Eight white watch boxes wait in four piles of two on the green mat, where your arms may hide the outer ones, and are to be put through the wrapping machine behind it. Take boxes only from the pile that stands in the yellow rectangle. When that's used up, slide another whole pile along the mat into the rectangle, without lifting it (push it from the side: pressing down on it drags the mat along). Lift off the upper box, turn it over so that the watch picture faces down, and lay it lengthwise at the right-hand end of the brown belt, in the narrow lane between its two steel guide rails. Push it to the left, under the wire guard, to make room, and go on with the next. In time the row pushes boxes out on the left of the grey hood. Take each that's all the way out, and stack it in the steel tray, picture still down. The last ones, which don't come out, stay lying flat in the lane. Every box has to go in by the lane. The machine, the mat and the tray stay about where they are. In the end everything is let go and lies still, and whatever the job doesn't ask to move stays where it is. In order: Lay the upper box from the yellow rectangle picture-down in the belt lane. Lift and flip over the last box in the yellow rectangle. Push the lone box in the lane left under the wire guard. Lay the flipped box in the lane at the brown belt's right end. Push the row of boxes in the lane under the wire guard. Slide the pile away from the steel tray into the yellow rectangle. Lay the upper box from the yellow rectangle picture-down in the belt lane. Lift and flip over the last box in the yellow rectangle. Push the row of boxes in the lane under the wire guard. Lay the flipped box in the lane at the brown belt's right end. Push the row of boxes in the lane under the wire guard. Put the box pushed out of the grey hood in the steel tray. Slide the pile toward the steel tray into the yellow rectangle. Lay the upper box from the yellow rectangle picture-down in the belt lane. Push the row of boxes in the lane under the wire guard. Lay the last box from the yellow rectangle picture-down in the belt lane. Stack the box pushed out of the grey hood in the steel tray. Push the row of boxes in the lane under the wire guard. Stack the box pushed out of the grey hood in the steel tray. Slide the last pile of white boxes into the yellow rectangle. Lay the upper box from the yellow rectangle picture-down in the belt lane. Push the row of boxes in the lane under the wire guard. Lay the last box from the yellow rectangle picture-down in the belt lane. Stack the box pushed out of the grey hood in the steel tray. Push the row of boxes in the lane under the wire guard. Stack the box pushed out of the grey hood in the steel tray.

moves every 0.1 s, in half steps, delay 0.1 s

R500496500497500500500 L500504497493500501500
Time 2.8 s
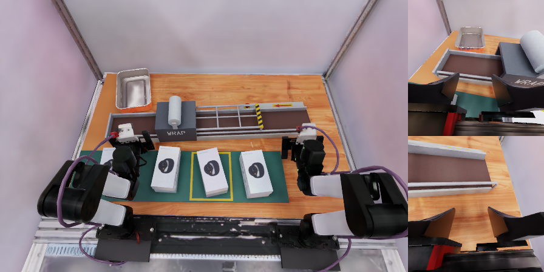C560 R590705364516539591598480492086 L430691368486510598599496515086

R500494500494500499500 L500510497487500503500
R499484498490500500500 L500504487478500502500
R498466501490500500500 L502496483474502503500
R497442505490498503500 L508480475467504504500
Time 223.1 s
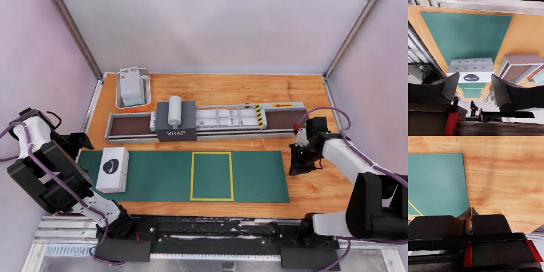C560 R578709335484597519599516500003 L391692337501600504497496600085

L521510481490498488500
L510506490494498492500
L505504496
L500504500
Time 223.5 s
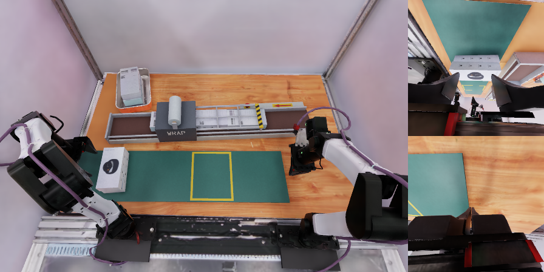C560 R578709335484597519599516500003 L395693334507600500496500600085

L498504501
L497504503
L497502503
hold
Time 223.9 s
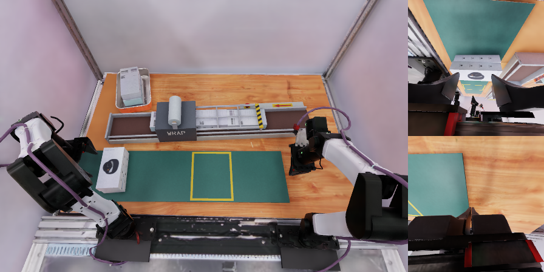C560 R578709335484597519599516500003 L395693333508600499495502600085

L497498503
L497498503
L497498503
L497498503
L497498503
L497498503
L497498503
L497498503
L497498503
L497498503
hold
R501512502 L486524508504504505500
R503524500499500498500 L476548514505508506500
R502532499 L474572513505508506500
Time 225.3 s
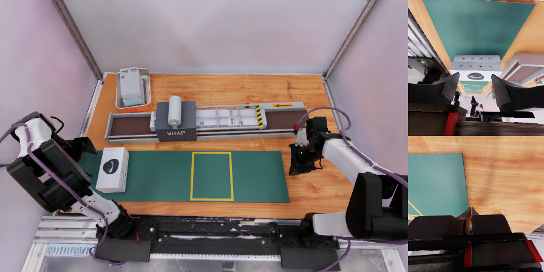C560 R578709336484597520599516500003 L394694334507600500495501600085

R502540493 L483590504503508503500
R501538492 L495590494500508503500
R501532494 L497582493500506503500
R500528497 L500566497503502503500
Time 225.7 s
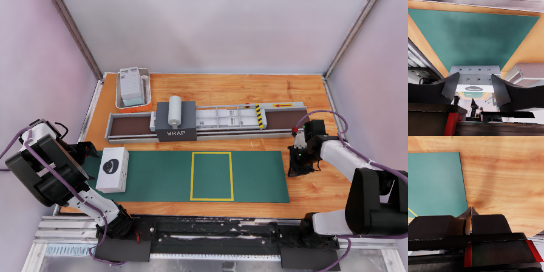C560 R578713335484597519599516500003 L392705334507600500496500600085

R500528497 L504554499
R502524499 L513536500
R501518502500502500500 L520524499503500503500
R502520499 L530516496498500501500
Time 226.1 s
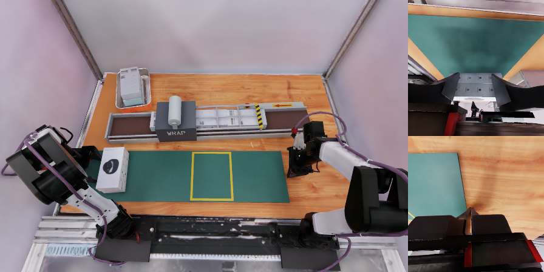C560 R578715335484597520599516500003 L392711334506600501496499600085

R502520496 L539512491
R497518500 L542504495
R493514501 L540500496501502502500
R486514501 L543498496
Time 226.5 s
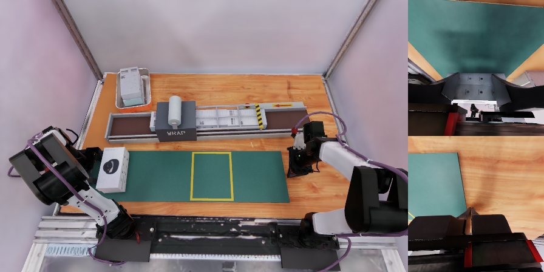C560 R578715335484597520599516500003 L396713334506600500495500600085

R480512501 L550500495
R482512499 L562502494
R486514496 L572504491496502495500
R494514492 L586504489497502493500
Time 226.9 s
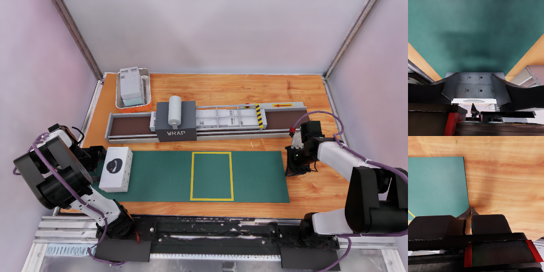C560 R576715336484596521599516500003 L400712335503600502496498600085

R497514493 L595504487497500493500
R495514491 L607504486495498491500
R494514492 L616504484495496491500
R494514492 L611504485495496491500
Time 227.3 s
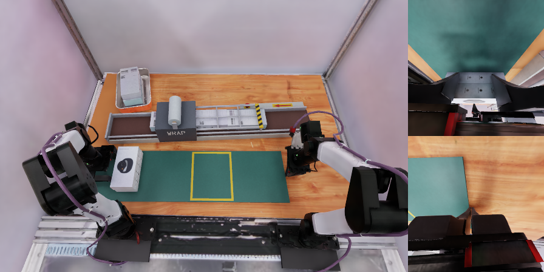C560 R576715336484596521599516499002 L411712336502600502499498600085

R494514492 L610504483497494493500
R494514492 L611504482495492491500
R494514492 L609504482495492491500
R494514492 L610504486495492491500
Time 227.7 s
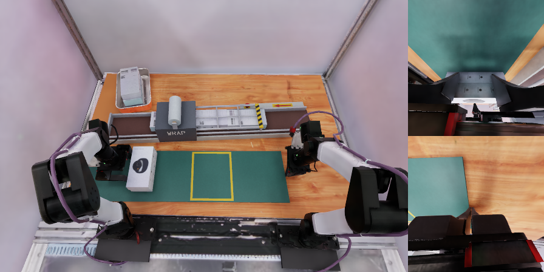C560 R576715336484596521599516499002 L425712336502600502500498600085

R494512492 L606504491497490493500
R494514492 L604504496497490493500
R494514492 L600502496498490494500
R494514492 L598502498499490493500
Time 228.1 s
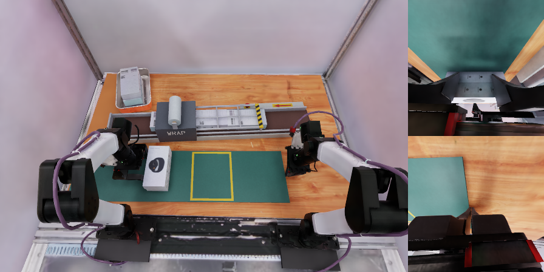C560 R576715336485596521599516499002 L440712337503600502501498600085

R494514492 L597502499499490493500
R494514492 L595502500499492493500
R494514492 L595502500499494493500
R494514492 L597500502499494493500
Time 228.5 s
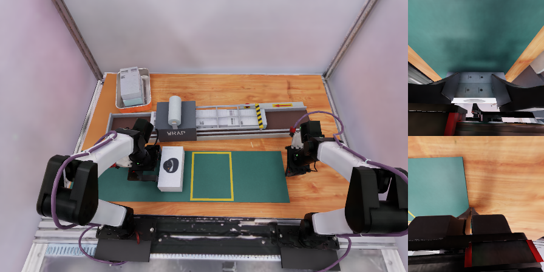C560 R576715336485596521599516499002 L453712336503600502500498600085

R494514492 L588498501501500492500
R494514492 L580498500499504493500
R494514492 L556498493499508493500
R494514492 L540500486498510494500
